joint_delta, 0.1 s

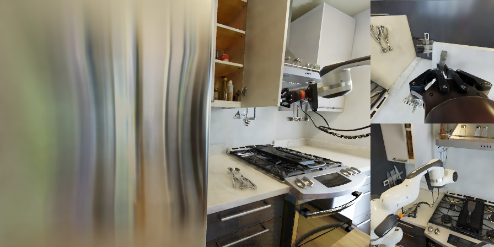R joints 26 -31 -53 -111 51 94 -8, 466 -98 536, 43 86 -26, 2 28 96, 17. Camera -61 706 444, 94 -34 -9, -33 -94 2

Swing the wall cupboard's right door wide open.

R553547436574484435483484
